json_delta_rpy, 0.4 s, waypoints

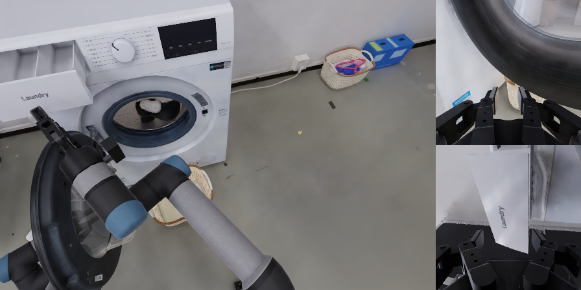R 479 160 780, 85 46 26, 23 13 -97, 66. L 440 290 267, 46 -85 -27, -88 -47 0, 28. Camera 78 -111 1196, 49 -14 -86, -28 -96 0

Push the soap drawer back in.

{"right": {"position": {"x": -3.1, "y": 0.0, "z": 11.9}, "rotation": {"roll": 0.0, "pitch": -0.1, "yaw": 0.0}, "grip": 0.77}, "left": {"position": {"x": 0.0, "y": 0.0, "z": 0.1}}}
